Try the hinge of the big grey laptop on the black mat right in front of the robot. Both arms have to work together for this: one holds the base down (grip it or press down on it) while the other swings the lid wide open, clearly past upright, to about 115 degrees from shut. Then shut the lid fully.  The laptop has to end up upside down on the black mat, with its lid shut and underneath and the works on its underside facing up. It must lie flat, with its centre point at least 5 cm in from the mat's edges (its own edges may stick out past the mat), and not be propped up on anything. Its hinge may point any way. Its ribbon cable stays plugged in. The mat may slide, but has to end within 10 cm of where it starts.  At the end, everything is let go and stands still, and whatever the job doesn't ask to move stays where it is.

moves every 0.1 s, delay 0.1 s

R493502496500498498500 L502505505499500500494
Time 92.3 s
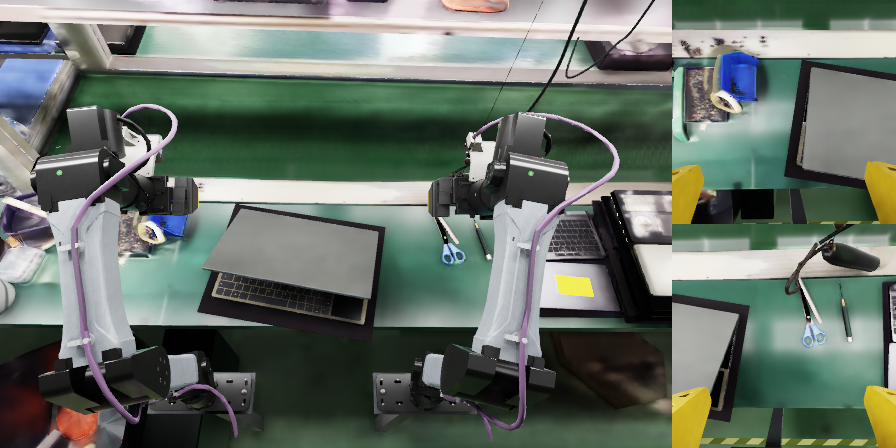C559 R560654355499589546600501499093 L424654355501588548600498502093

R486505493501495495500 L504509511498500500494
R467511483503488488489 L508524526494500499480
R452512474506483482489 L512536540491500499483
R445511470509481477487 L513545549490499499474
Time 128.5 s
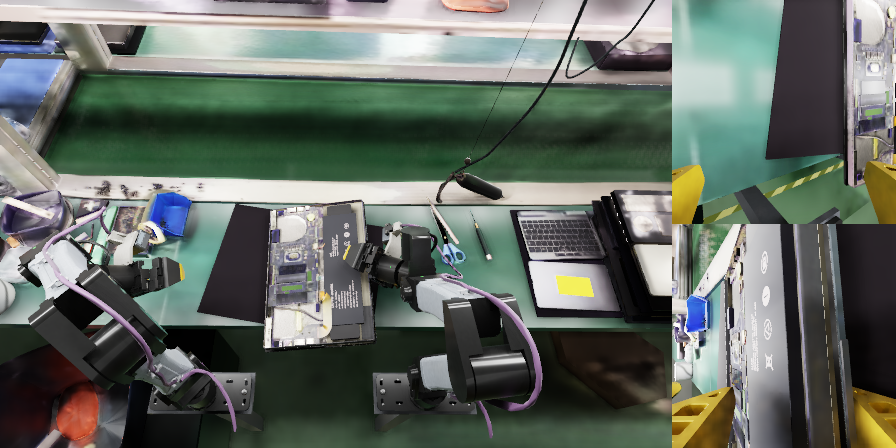C559 R513716356433557548563578496062 L415703337553577534582443501092

R500521485493498499500
R500516486493498499500
R500513486493499500500
R500509490494499500500
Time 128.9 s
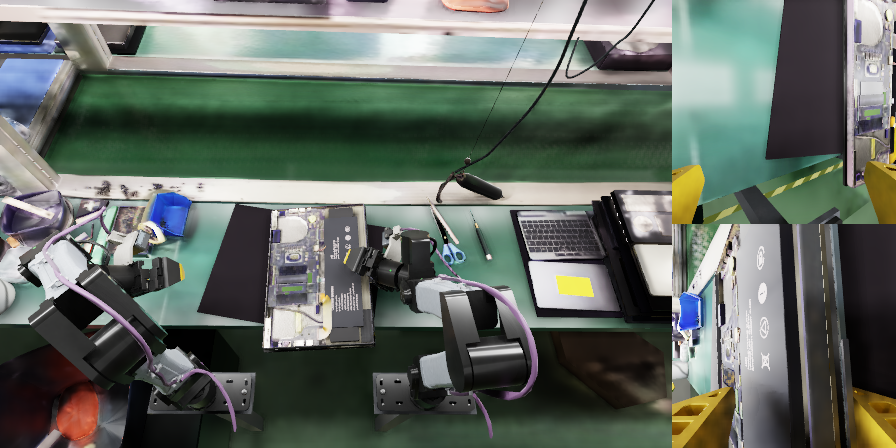C559 R514719355433558547564577495062 L415703337553577534582443501092

R499508491495499500500
R499508491495499500500
R500508491495499500500
R500508491495499500500
R500508492495499500500
R499508492495500499500
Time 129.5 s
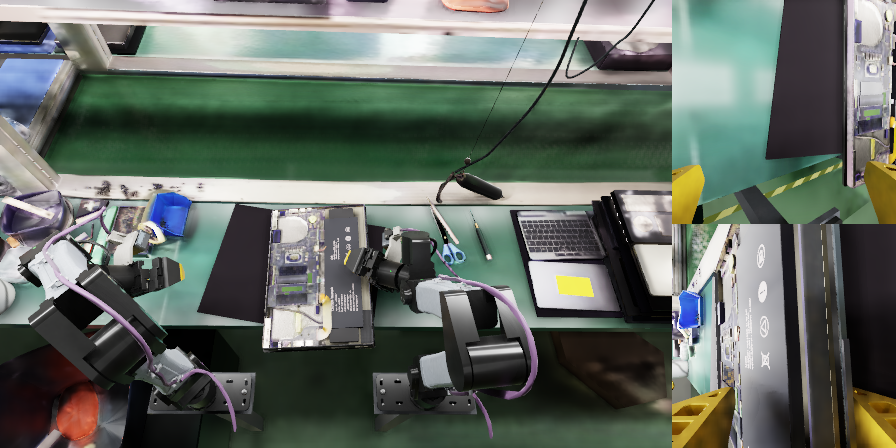C559 R514719355433558546563577496062 L415703337553577534582443501093

R500507492495500499500
R500507493495500499500
R500507493495500499500
R500507493495500499500
R500507493495500499500
R500506494496500500500
R500506494496500500500
R500506494496500500500
R500506494496500500500
R500506494496500500500
R500506494496500500500
R500506494496500500500
R500505495496500500500
R500505495496500500500
R500505494496500500500
R505506494496500500500
R509506494496500500500
R515506494496500500500
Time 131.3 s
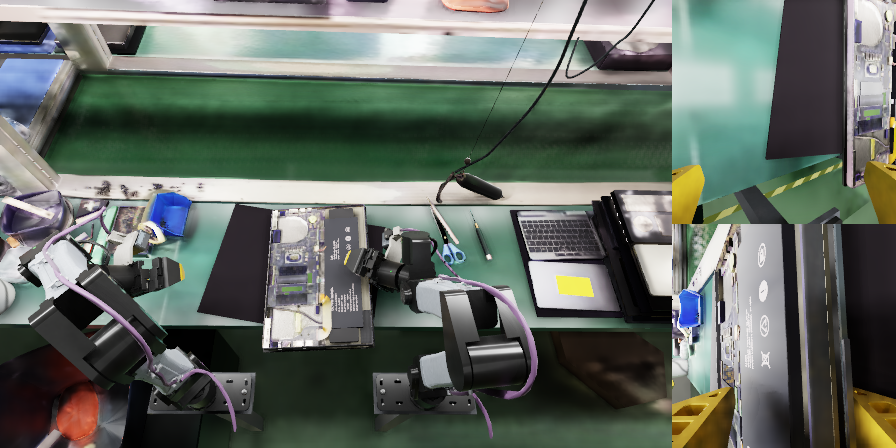C559 R514719354432557545563577498062 L415703337553577534582443501093

R520507495496502499500
R526507496496503498500
R533507499497504497500
R539505500497505496500
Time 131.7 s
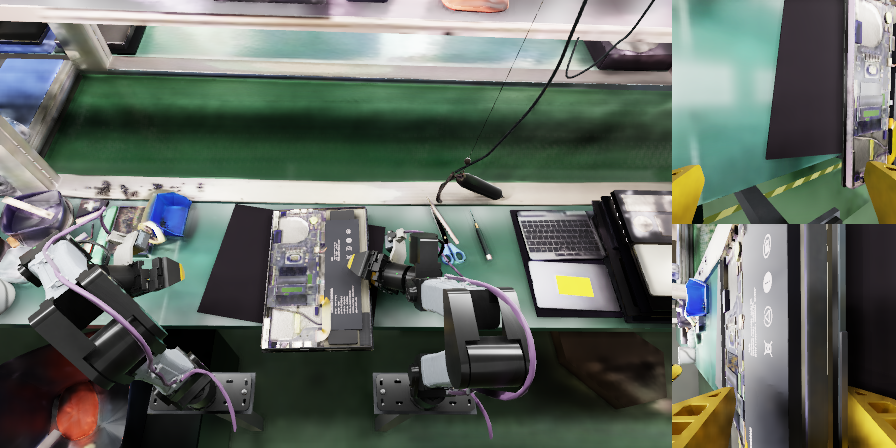C559 R516719352427555541560580498061 L415703337553577534582443501093

R543502501499506494500
R541486501500505493531
R537471502503504492532
R532457503504504490518
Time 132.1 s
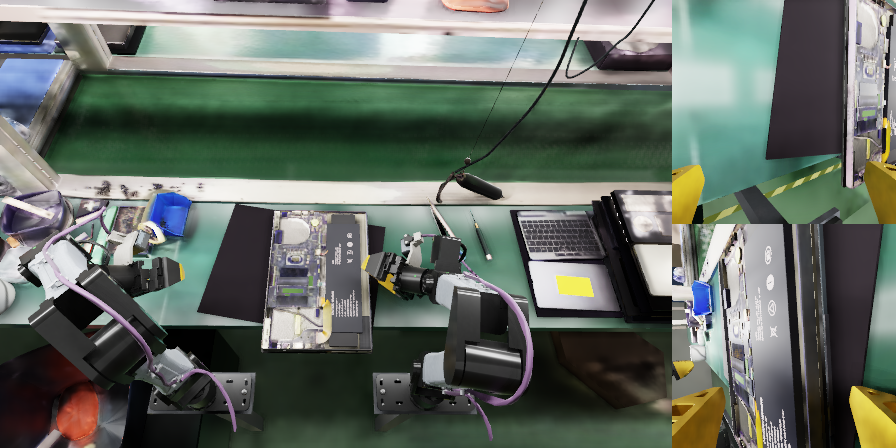C559 R525715349426555539557582492091 L415703337553577534582443501093

R528448503504503490500
R521446506506502491500
R518450507506502492500
R515470506505503493500
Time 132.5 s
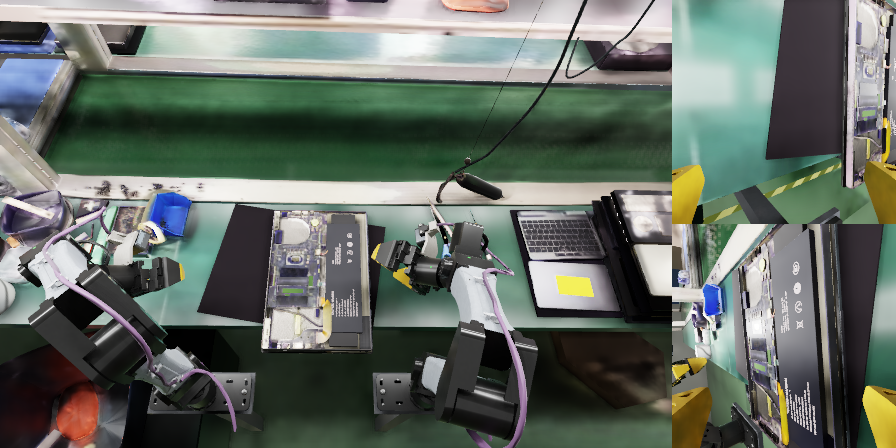C559 R529701347428557539559580492092 L415703337553577534582443501093

R514483509505503493500
R515491513506504493500
R517490517509504492500
R517489520511504491500
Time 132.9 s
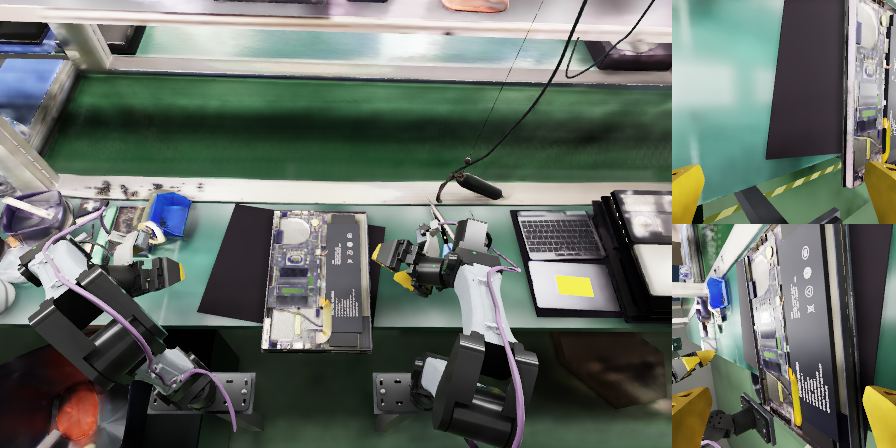C559 R528699344426558535558581488092 L415703337553577534582443501093

R518489521512504491500
R516490520511503491500
R513494516509503492500
R509497512507502493500
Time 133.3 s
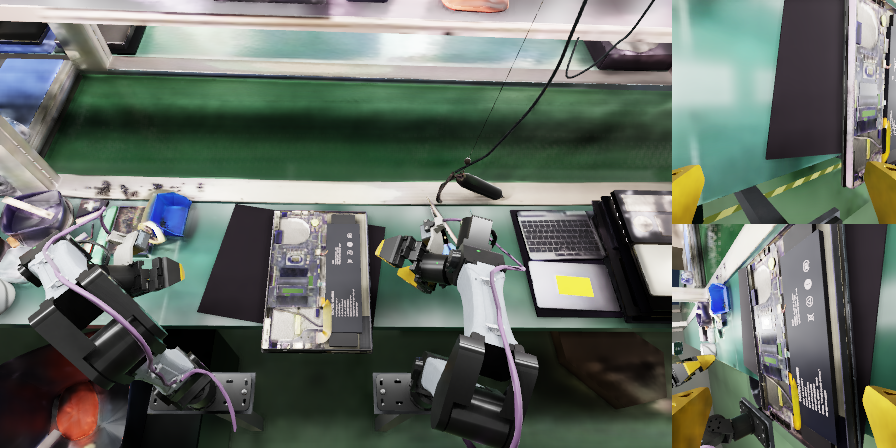C559 R531697347429558539560579491092 L415703337553577534582443501093

R507499509505501495500
R505500506503501497500
R503500504
R501501502
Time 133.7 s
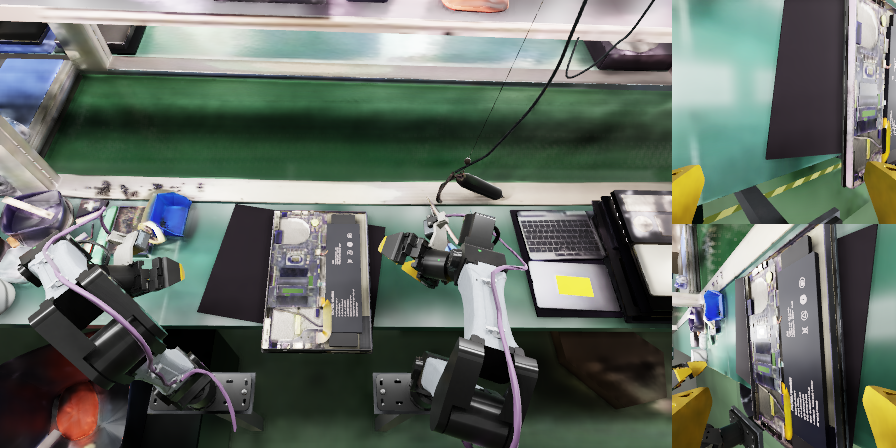C559 R532696349432560543564577493092 L415703337553577534582443501093

hold
hold
hold
hold
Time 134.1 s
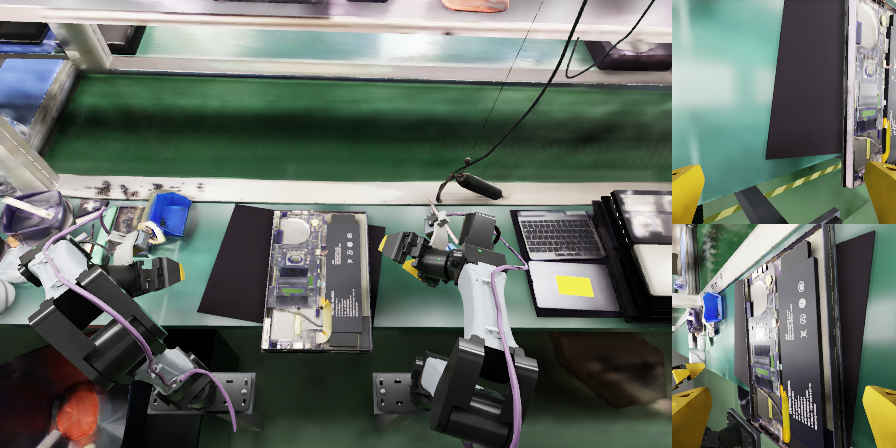C559 R533696349433560543564577494092 L415703337553577534582443501093

hold
hold
hold
hold
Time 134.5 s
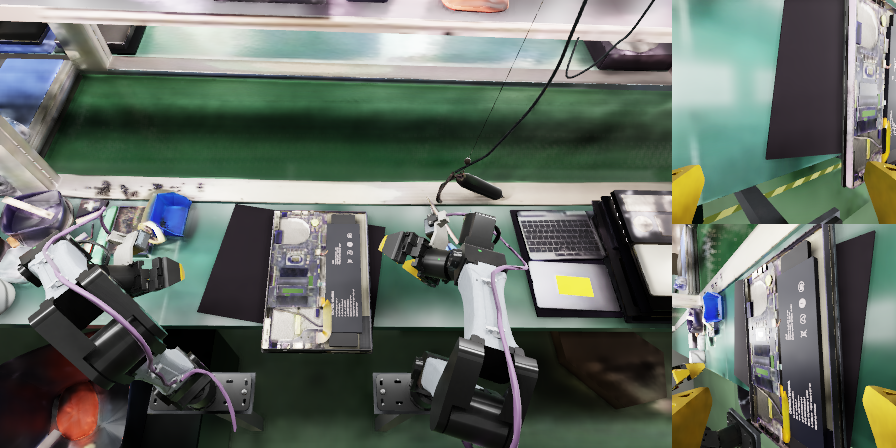C559 R533696349433560543564577494092 L415703337553577534582443501093

hold
hold
hold
hold
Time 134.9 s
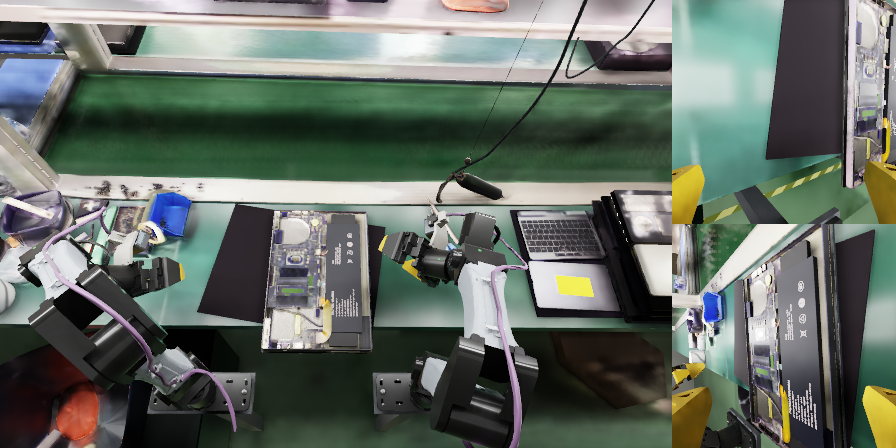C559 R533696349432560543564577494092 L415703337553577534582443501093

hold
hold
hold
hold
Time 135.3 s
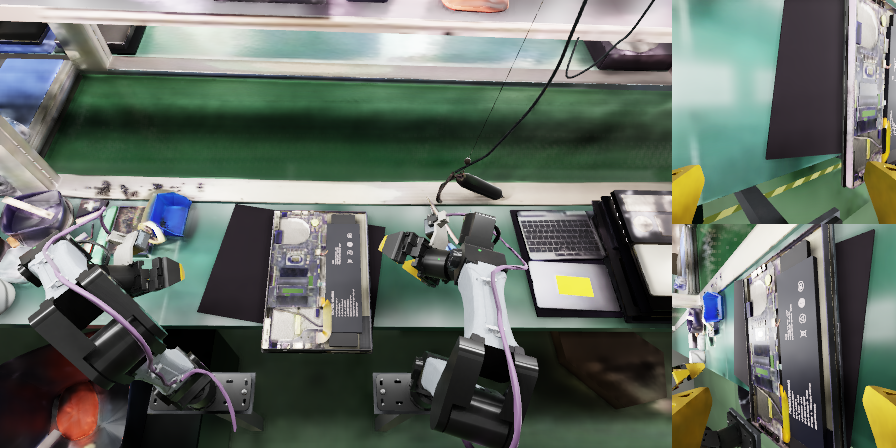C559 R533696349432560543564577494092 L415703337553577534582443501093

done
